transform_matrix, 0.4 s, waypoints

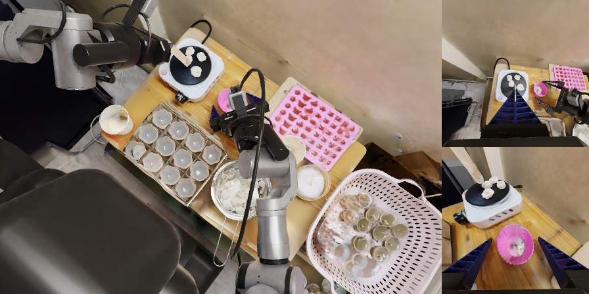R 459 73 33, 42 72 -55, 86 -51 -1, 103. L 430 242 218, 67 -7 -74, 9 -98 18, 2. Camera 194 -99 935, 15 12 -98, 61 -79 0
right matrix: 0.282 0.861 0.424 0.459 0.469 -0.509 0.722 0.073 0.837 -0.005 -0.547 0.033; gripper: 0.103
left matrix: 0.734 0.089 0.673 0.430 0.186 -0.980 -0.073 0.242 0.653 0.179 -0.736 0.218; gripper: 0.002

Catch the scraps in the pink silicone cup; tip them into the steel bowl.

right matrix: 0.281 0.862 0.422 0.460 0.473 -0.507 0.721 0.073 0.835 -0.003 -0.550 0.031; gripper: 0.097
left matrix: 0.734 0.090 0.673 0.430 0.186 -0.980 -0.072 0.242 0.653 0.178 -0.736 0.218; gripper: 0.000
